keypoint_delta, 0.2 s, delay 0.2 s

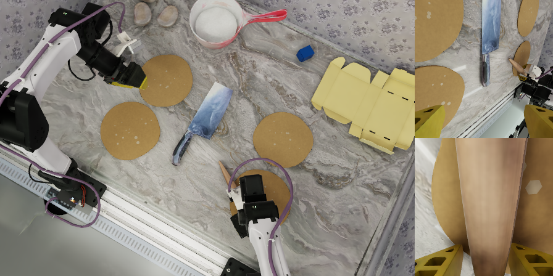R 121 1045 -20, 3 100 -8, 89 1 45, 38. L -192 900 340, 64 70 -33, 63 -72 -31, 70. Camera 1062, 0 98 21, 100 0 0

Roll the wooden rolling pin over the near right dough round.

R491492522499502518491501514 L500500500503497499497503502
